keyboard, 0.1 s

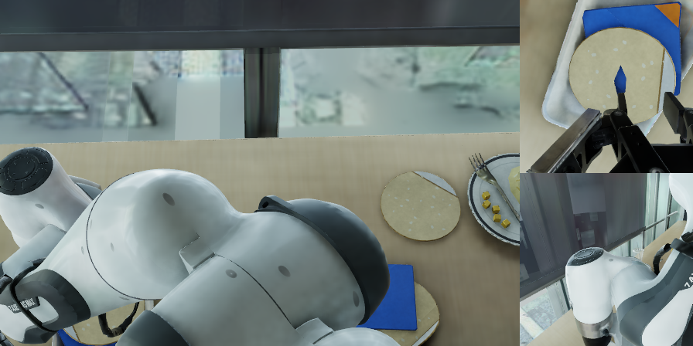R -262 1129 503, 1 100 0, -89 1 -46, 40. Camera 1211, 0 85 53, 100 0 0

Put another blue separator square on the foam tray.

> d10 r7 w2 e2 x1
